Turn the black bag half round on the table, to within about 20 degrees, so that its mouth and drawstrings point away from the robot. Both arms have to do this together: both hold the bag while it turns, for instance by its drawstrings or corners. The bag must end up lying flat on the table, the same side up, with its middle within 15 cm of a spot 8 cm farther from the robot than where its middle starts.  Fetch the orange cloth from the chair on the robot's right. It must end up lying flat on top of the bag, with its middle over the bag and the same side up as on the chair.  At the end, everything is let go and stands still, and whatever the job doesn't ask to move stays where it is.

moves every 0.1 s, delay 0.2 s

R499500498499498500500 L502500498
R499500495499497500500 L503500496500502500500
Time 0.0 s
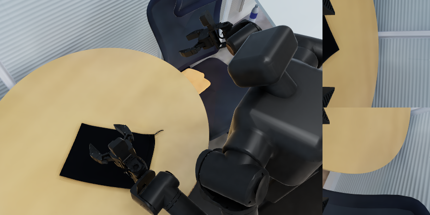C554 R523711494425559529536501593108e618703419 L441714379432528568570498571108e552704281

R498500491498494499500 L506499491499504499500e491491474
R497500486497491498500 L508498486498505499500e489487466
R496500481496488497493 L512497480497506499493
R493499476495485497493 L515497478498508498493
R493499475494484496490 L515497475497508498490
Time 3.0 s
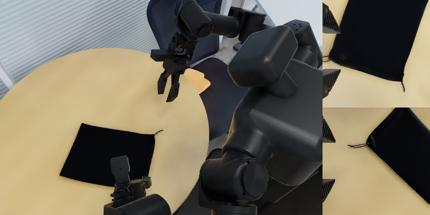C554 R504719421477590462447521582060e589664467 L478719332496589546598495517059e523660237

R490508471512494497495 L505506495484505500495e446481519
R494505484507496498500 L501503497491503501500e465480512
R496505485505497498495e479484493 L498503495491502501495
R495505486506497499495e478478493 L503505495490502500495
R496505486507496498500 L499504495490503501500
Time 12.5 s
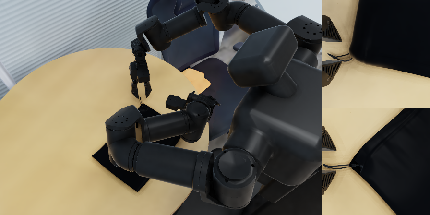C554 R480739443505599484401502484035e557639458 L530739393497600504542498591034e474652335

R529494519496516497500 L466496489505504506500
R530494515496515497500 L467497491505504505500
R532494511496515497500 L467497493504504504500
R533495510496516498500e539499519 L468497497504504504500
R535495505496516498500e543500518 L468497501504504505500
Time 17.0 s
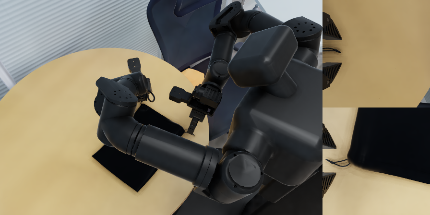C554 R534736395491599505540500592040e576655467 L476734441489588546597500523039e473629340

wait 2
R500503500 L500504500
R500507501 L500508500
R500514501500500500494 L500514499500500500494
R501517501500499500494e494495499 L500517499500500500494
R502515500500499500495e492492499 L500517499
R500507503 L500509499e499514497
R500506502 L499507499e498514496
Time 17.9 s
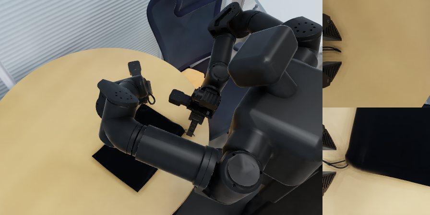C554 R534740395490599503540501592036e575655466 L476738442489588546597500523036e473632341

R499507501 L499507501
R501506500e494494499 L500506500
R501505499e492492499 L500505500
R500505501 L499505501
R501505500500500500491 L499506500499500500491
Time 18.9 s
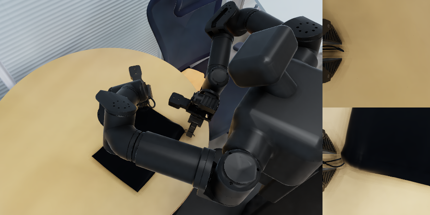C554 R534746396490599504540501592021e572652465 L477745441490588546597500523021e473641340

R501500500500499500490 L499501500500500500490
R502500500500500500493 L498500499
R502500500500500500493 L498500499e499506496
R501500500500500500494 L498500499e499506496
L498501500
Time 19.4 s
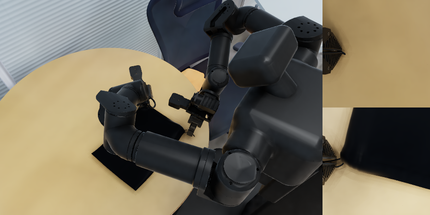C554 R533747396489599504540501592007e570650465 L477745442490588546597499523002e473641340

L498500500
L498500500
L498500499
hold
hold
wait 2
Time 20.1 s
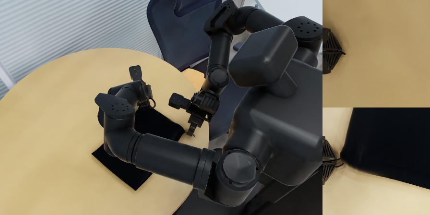C554 R533746396489599504540501592007e570650465 L477745442490588546597499523002e473642339

R501497500 L498497499
R501494501500498499494 L496494498500499500499
R499491504500495499494 L489491493500494501499
R496490507500492500494 L482488489500491501499
R494493510500488501494 L477491484501488500499
R492496513501485501494 L472494480501485500499
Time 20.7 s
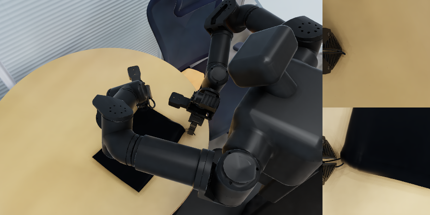C554 R534744396490599503535501594007e570648466 L474744439487589544596500528002e472642336

R495498510501490500494 L481497487501489500499
R494499511501489500494 L482497486501489500499
R492500513500486499494 L478498480501486500499
R493500512500489500494 L482498485501489500499
R492500513501489500494 L484497484501489500499
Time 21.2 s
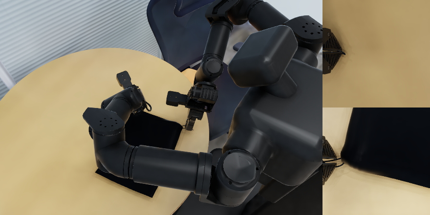C554 R531743400489599501516501599007e571641468 L465742431478589541589500546001e469642328

R490501515501485500494 L480498478501485500499
R491500512501489500494 L484498484501489500499
R490500513501489500494 L486498483500488500499
R486501516500485500494 L481498475500484500499
R489500513501489499494 L487499483501489500499
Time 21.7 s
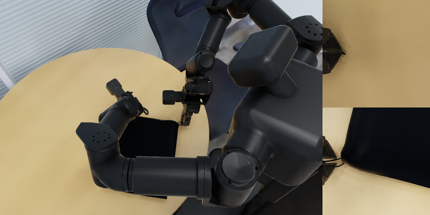C554 R526743406488599498491501600007e570633468 L454742419469588535575500567001e467644319

R488499514501489499494 L489499484501489500499
R484500517501484500494e495494497 L485499475500484500499
R478499519501482500494e493494496 L483499471501482499499
R476499518501482500494 L484499470501482500499
R475499518501482500494 L486499470501482500499
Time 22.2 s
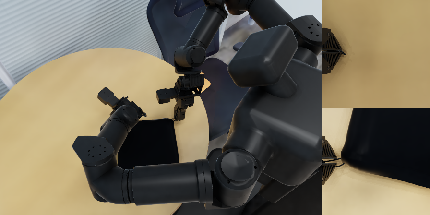C554 R519743413489599495465501594007e567629466 L446742407460588525555501584001e466647311

R474499518501482500494 L488499471501481499499
R472498518501482500494 L490499472501481499499
R471498517501483500494 L491499472501482500499
R469498516501483500494 L493500473501482500499
R468499516501482500494 L495501473500482499499
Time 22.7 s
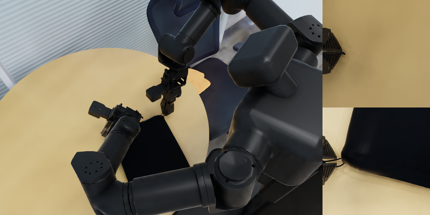C554 R506743420491599492436501577007e561626463 L438742391454588511524501597001e467650303

R467499516502482500494e488501490 L497500474501482499499
R465499515502482500494e488504489 L498500475501482500499
R465500512501483500494 L500501476500482500499
R464500513501484500494 L501501478500482499499
R477499510501491500494 L503501489501489499499e498496506
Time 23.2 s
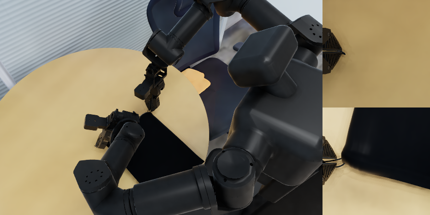C554 R489743426494599489414500551007e555625457 L435741376452588495491501600001e468653299

R476500509502491500495 L503501490501490499499e498494508
R468499509501486501495e489517488 L503500485500487500499
R475499508501489501495e493517493 L503500490500490500499
R475501506501491500495 L505502490500490499499
R466499506501487500495 L504501486501486500499e498494513
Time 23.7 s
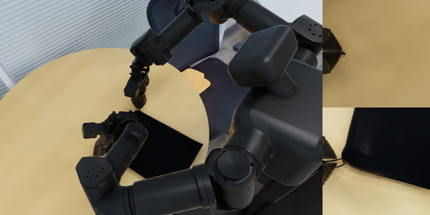C554 R475743429497599489404500529007e549629451 L434741368455588484467500594001e467653302

R475499506501492501495 L504501492501491500499e497489513
R485498505501497501514e496514493 L502499498500496500499
R486496506501496501513e497514493 L504500498500496499499
R491487504500502501525 L503500499500497500499
R500478502500507500519 L502500503e498489511
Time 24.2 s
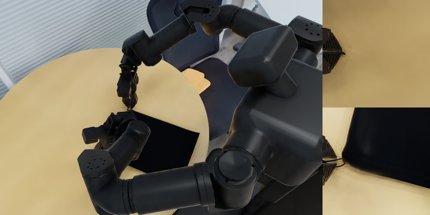C554 R465743430499599489401500513011e545635445 L435741362459588477451500587001e467651305

R508468504500512500521 L495500505e497485512
R512465508500516501513 L486497506500500501499
R507476506500510501508e514490517 L490498505
R510485507500509501506e515499517 L483499507501499500499
R520492508499513500500 L472500510501498499499
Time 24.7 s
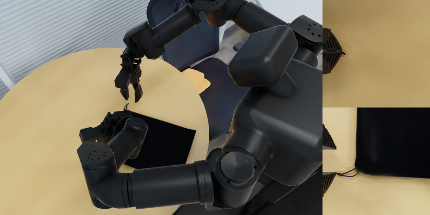C554 R468733433497599490405500530039e549630451 L433742362459588474449501586001e466648309

R519492509499511500500 L471498508e499493510
R516491509500511501500 L472499509501498501499e500494511
R519492511500513501500 L467498509501498501499
R519493511499511501500 L468499508
R520492512499512501500 L469499509501497501499
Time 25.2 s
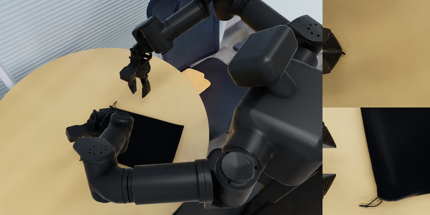C554 R478730438495599490413500550043e557628459 L420742364461588473445501584001e466646312

R524492514500515501500 L468501510501497500499
R519493511500512500500 L474500509
R521494511499512500506 L481502505501498501514
R525494514499515501506e527512515 L487506507501499500505e504514509
R518495511500511501505e520511511 L494506507e504513504
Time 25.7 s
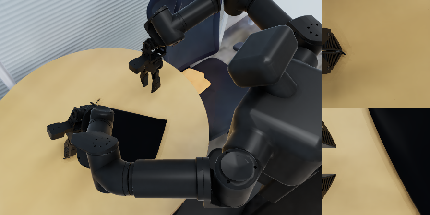C554 R489728444492599491427500568044e567629466 L404742366462588472441501581002e467648317

R518495507499511501500 L500505504501500499506
R525493512499515501500 L503504504500501500509
R518495512499511500500 L502503504501501500508
R517495510499511500500 L504497504501501500519
R524494513500515501500 L505491503501500499517
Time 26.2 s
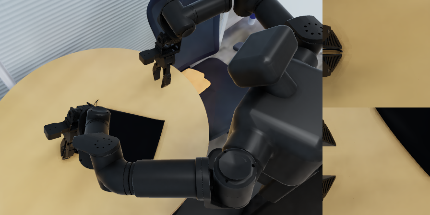C554 R501726451489599493445500583049e579633472 L401743367462588471441500581010e468651319

R519495512500511501500 L504491504500500500513
R519495511499511501506e520495506 L504481501501501500513
R525494514499515501506e526493507 L508471498501503500510
R519496516500511500505 L504477499501502500507
R516497512500510500500 L506484492502504499507
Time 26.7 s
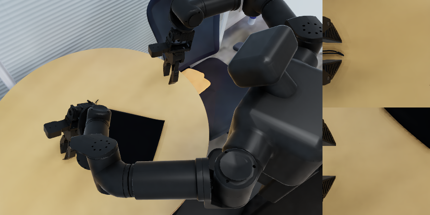C554 R512724456487599494465501594052e589635475 L403738365462588471441501581031e467648315

R521497512500513501500 L508485479502507497505
R520498513500512501500 L505485479502506498500
R518498511500511500500 L506488481503507498500
R518499511500512500500e522494501 L508491476503509496500
R521501514500512501500e526495501 L505491469502508496500
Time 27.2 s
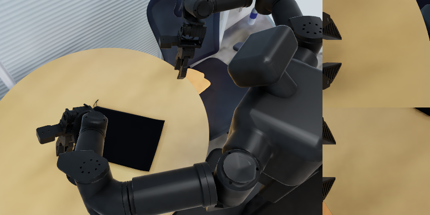C554 R522724462486599497483500599055e600634477 L405729357463589475445501584039e465642302

R522500514500512501506 L505490472503508497506
R522500513500513500506 L506490472503509497506
R522501512500512500500 L506490471502509497505e515489460
R523501513500513500500 L506489472502509497505e517490463
R525501514500514501500 L505489470503508496500
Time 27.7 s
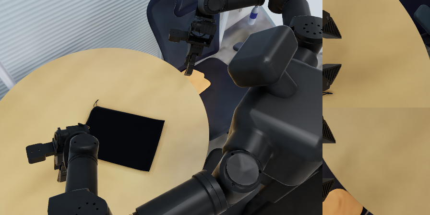C554 R533724468485599501508500600059e613633477 L408725339466593484459501591044e471637277

R522501512500512501500 L504491474503507497500
R525501513500513500500 L502492482502505498500
R529501515500516500500 L503494488502505498500
R520501511500511500500 L501495495501503499500
R520501511500511500506 L499497501
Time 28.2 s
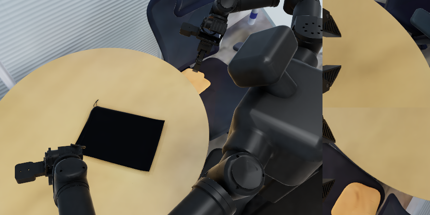C554 R545724475485599505532500595060e627633475 L410721325470595490471501596048e479635262

R525501514500515501506 L500498506
R521502512500511500505 L500498505
R520501510500510500500 L500498505
R521500512500513501500 L500498505
R522501512500512500500 L501499504
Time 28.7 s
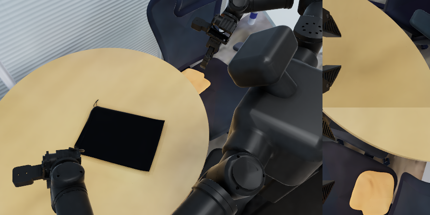C554 R556725481486599508551500586065e638632471 L410720323471595490471501596048e480635260

R517501509500509500500 L501500503
R513500508500508501500
R512500507500507500500
R510500505501505500500
R507500504501504500500
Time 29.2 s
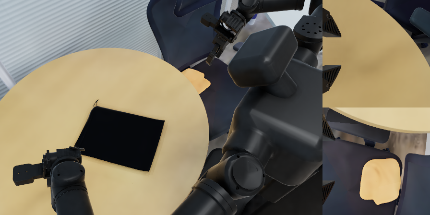C554 R565725486487599511566501575066e646632466 L410720324470595491472501596048e480635260

R506501504500504500500
R505500504500503501500
R506500505500503501500
R506500504500504500500
R504500503500503500500
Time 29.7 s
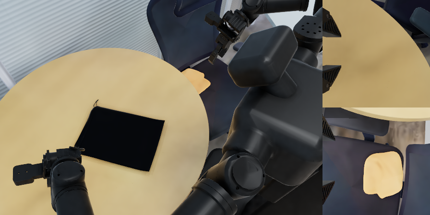C554 R569726488488598512572500570066e649631464 L410720324470595491472501596048e480635260

R502500502
hold
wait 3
R499502502500502501500
R499505504499504501500
R500512507497508501500
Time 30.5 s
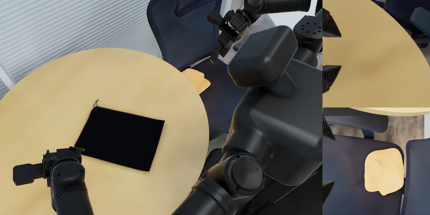C554 R571726489488598512574501567066e650631464 L410720324470595491472501596048e480635260

R499517509496511502500
R499522511495513503500
R499525512495515504500
R500526513495517504500
R501527512495517504500
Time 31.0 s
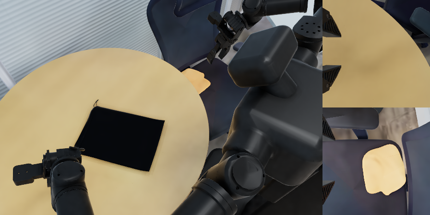C554 R569733493485598509585508553066e649632465 L410720324470595491472501596048e480635260

R500527512496516504500
R500527512496516504500
R500526512496517505495
R501526513496517505495
R501527513497516505494
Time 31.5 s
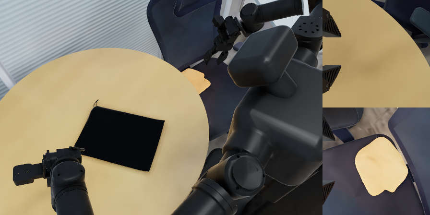C554 R568746500478597507595520524065e645634467 L410720324470595491472501596048e480635260

R500527513498516505500
R501527512498517505500
R501527512498517506500
R501527512498516506500
R501527512498516505500
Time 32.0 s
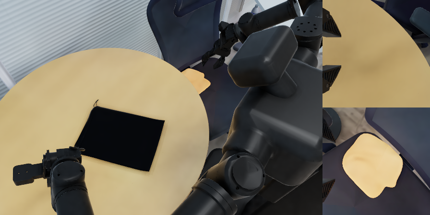C554 R566758508469594511595532493060e640637470 L410720324470595491472501596048e480635260

R500527513499517505494
R500528513500517505494
R502532509500516504494
R502536507500516503500e488530498
R502526502500510501500e496526495
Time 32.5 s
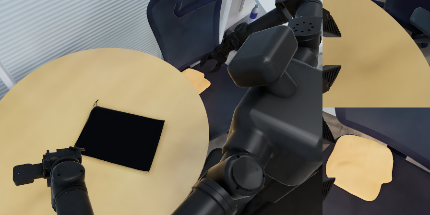C554 R565771515463591521584542465055e632643472 L410720324470595491472501596048e480635260

R502529501500511501500e499532491
R504536499499512500500
R502537496499512500500
R502523498499508500500
R501518498499506500500
